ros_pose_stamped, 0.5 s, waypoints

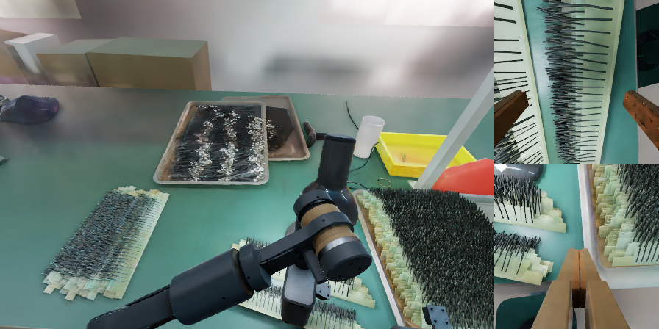R 397 -297 88, 61 -8 -79, -12 -99 1, 0. L 462 -106 53, -2 -6 -100, -95 30 0, 72. Base. Camera 266 0 573, 77 -1 -64, 0 -100 1
right_pose: {position: {x: 0.3969, y: -0.2974, z: 0.0875}, orientation: {x: 0.944, y: -0.058, z: 0.323, w: 0.023}}
right_gripper: {position: 0.0000}
left_pose: {position: {x: 0.4619, y: -0.1060, z: 0.0528}, orientation: {x: 0.589, y: -0.807, z: 0.018, w: 0.024}}
left_gripper: {position: 0.0720}
base: {forward: 0.0000, left: 0.0000, turn_left: 0.000}

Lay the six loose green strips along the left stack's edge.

right_pose: {position: {x: 0.3968, y: -0.2975, z: 0.0873}, orientation: {x: 0.944, y: -0.057, z: 0.323, w: 0.023}}
left_pose: {position: {x: 0.4593, y: -0.0977, z: 0.0284}, orientation: {x: 0.592, y: -0.805, z: 0.023, w: 0.022}}
left_gripper: {position: 0.0715}
base: {forward: 0.0000, left: 0.0001, turn_left: 0.000}
